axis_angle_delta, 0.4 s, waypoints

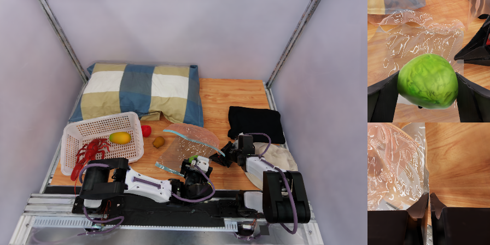R 225 -190 37, 46 53 -71, -43 -56 -70, 5. L 166 -106 115, 95 -24 -20, -25 -97 -6, 69. Camera -149 -38 919, 54 -1 -84, 2 -100 2

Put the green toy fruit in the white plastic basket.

right position: 0.0 0.0 0.0; rotation: -0.54 -0.60 0.60 0.4; gripper: 0.0
left position: 0.1 0.0 -0.2; rotation: 0.74 0.61 0.27 0.4; gripper: 2.9
